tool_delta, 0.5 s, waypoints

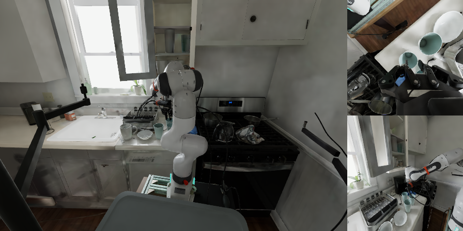R -44 508 1125, 8 99 -7, -79 11 61, 40. Camera 705, 0 39 92, 100 0 0

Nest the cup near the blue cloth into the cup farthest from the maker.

R486544501502500505501
